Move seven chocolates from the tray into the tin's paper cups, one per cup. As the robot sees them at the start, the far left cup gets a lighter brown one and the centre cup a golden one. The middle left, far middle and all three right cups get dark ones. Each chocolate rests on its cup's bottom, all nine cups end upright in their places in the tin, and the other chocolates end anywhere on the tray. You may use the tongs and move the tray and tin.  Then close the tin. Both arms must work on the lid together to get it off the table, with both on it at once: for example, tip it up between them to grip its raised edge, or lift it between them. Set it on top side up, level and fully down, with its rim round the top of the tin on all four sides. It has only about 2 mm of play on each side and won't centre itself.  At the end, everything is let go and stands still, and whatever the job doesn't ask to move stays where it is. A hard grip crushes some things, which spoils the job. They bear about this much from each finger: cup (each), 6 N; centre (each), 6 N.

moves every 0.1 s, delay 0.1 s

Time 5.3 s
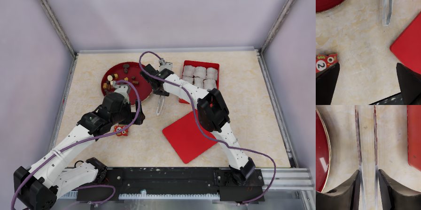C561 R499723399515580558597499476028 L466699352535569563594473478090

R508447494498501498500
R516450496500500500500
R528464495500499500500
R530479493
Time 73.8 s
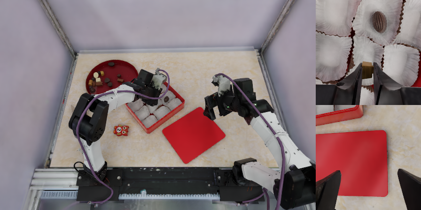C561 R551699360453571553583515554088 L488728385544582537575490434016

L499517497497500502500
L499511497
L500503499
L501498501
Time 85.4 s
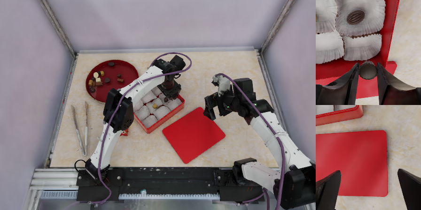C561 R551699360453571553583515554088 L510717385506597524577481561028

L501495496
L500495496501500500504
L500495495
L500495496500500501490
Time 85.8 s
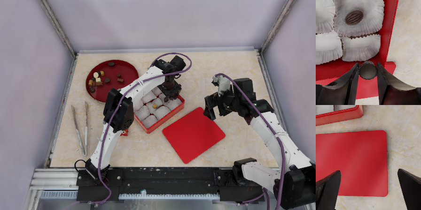C561 R551699360453571553583515554088 L511718385506597524577481561028

L501491497
L500489499502500500504
L499489501
L498490502502499500490
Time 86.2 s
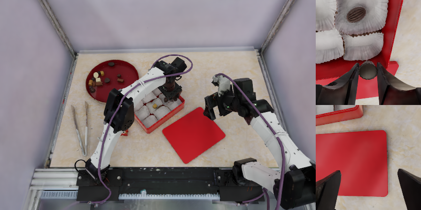C561 R551699360453571553583515554088 L511719384505597523577482561028

L498490502
L498491503502499499504
L498493503
L499495502501500500490
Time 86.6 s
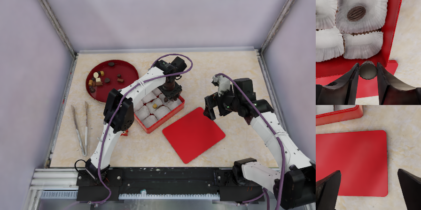C561 R551699360453571553583515554088 L511717384505597523577481561028

L499499502
L499503502500500501504
L499505501
L499506500499500501490
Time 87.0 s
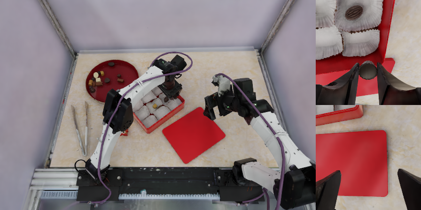C561 R551699360453571553583515554088 L511715384506597525577479561028

L499506500
L499506500499500501504
L499506500
L499506499499500500490
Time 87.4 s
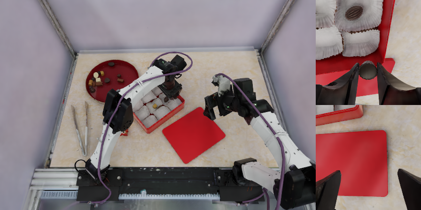C561 R551699360453571553583515554088 L511715385506597525577480561028

L500506499
L500506499499500501504
L500505499
L500505500499500500490
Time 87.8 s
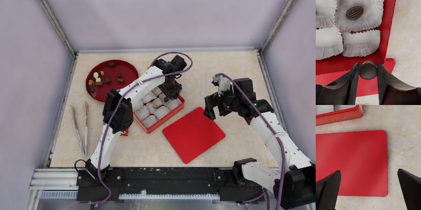C561 R551699360453571553583515554088 L511715384506597525577480561028

L502516503501500499490
L504528504502500498504
L505525504502500498500
L506519506503500497490
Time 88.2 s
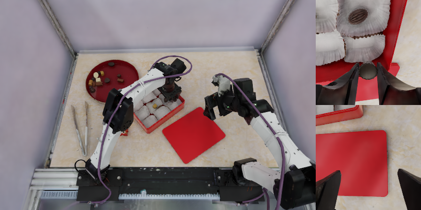C561 R551699360453571553583515554088 L510722383504597523577482561028

L508511509504500496490
L506516506503500497504
L504516503
L504511503502500498490
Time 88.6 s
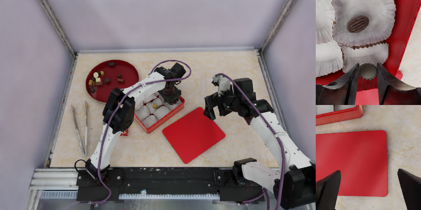C561 R551699360453571553583515554088 L511727384506597524577480561028

L503508503501500499490
L503507502501500499504
L501509501
L500512499499500500490
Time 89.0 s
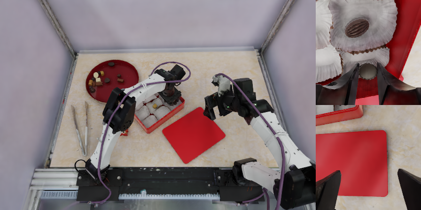C561 R551699360453571553583515554088 L511730385506596525576479561028

L500512498
L501511499499500500504
L501511499
L500509499499500501490
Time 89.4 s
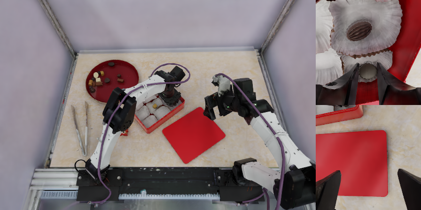C561 R551699360453571553583515554088 L511732384506597525576479561028

L501508499
L501508499499500501504
L500508499
L500507500499500501490
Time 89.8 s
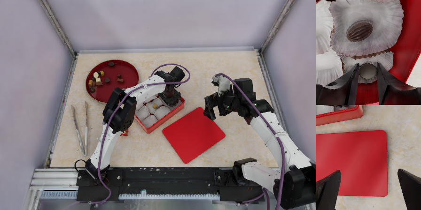C561 R551699360453571553583515554088 L511732384506597525576479561028

L500506500
L500503500499500500504
hold
L501498501500500499490
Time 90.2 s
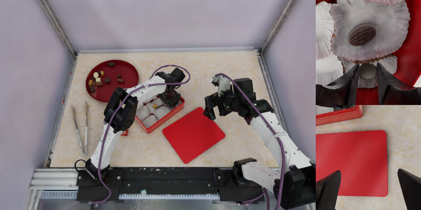C561 R551699360453571553583515554088 L511735384505597524577481561028

L501498501
L502498500501500499504
L502498500
L501498500500500499490
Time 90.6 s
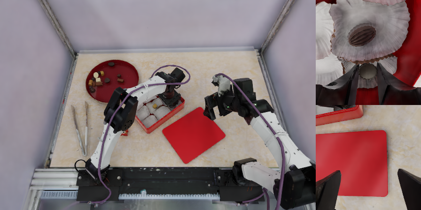C561 R551699360453571553583515554088 L511735384505597524577481561028

hold
L499498500500500500504
L500498499
L500498499500500500490
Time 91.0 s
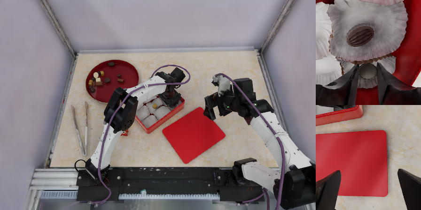C561 R551699360453571553583515554088 L511735384505597524577480561028

hold
L500498499500500500504
hold
L500499499500500500490
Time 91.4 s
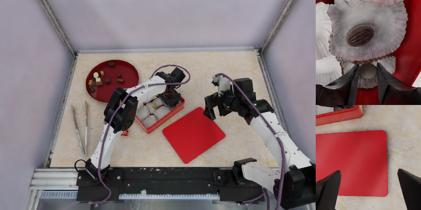C561 R551699360453571553583515554088 L511735384505597524577480561028

hold
L499499500500500500504
L499499499
L499499499500500500490
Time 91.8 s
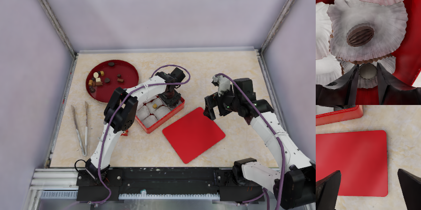C561 R551699360453571553583515554088 L511735384505597524577480561028

L500499499500500500514
L500498500500500500507
L500497501500500500505
L500497501
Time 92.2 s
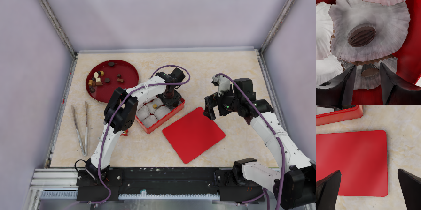C561 R551699360453571553583515554088 L511735384505597524577481561036

L500497501
L501497500
L501497501
L500481500
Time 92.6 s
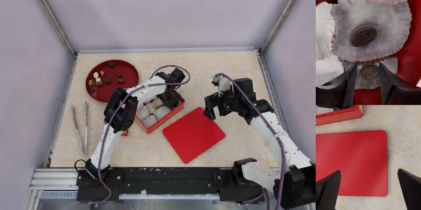C561 R551699360453571553583515554088 L511735384505597524577481561035

L499465499
L496445501502501499500
L493429502503501498500
L477430508503505500500
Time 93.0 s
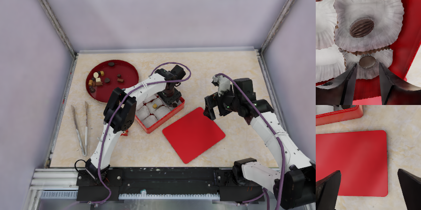C561 R551699360453571553583515554088 L511728384505597523577482561035

L460439512502508503500
L448466517501511505500
L444488520501512506500
L451500520502513505500
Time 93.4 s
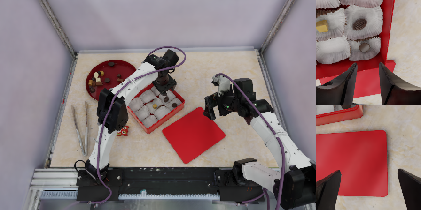C561 R551699360453571553583515554088 L502710389506596528579478558035

L458504519503515504500
L463501523505516502500
L464497527507516501500
L475495522507513500500
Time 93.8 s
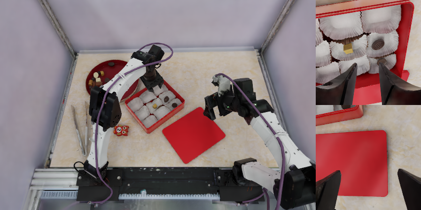C561 R551699360453571553583515554088 L487711395503596527585483550035

L474495520506513500505
L472497519506513500505
L465498521505514501500
L471499518505511501500
